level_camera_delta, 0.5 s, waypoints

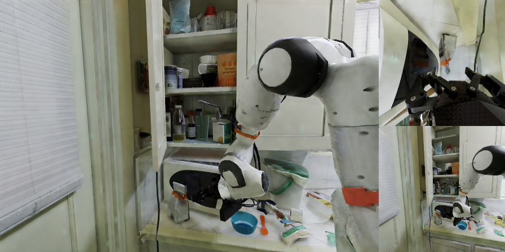R 26 399 801, -66 43 62, -69 -1 -73, 89. Camera 560, 0 10 99, 100 1 0

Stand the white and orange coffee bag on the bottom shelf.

R483483514506500504499
